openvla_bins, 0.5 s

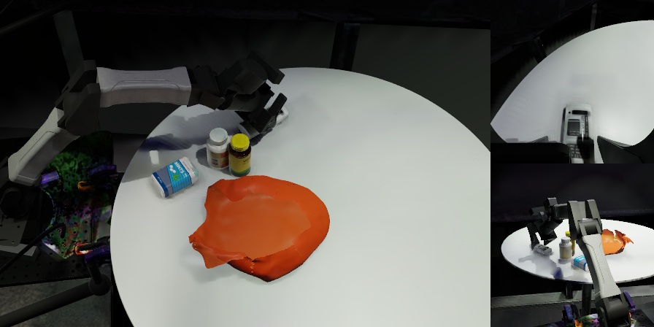R 39 -115 1494, 57 -4 82, 64 65 -41, 74. Camera 1172, 1 -59 -81

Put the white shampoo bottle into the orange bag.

130 132 137 126 128 132 255
